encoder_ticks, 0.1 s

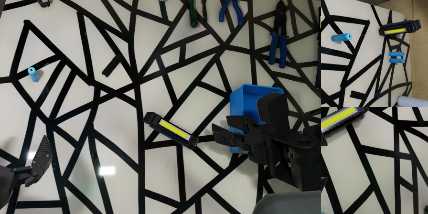R joints -33 -72 62 -152 -109 30 -65, 275 -125 129, 42 25 -87, 42 -91 -5, 42. L joints 61 10 48 -155 29 38 -32, 271 341 171, 78 -21 -58, -28 -96 -2, 108. Camera 150 204 853, 23 -22 -95, -5 -97 22
1673,1230,2754,318,809,2384,1313,42,2741,2164,2600,282,2373,2482,1687,108

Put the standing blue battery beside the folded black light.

1710,1244,2709,318,747,2329,1221,42,2741,2164,2600,282,2373,2482,1687,108
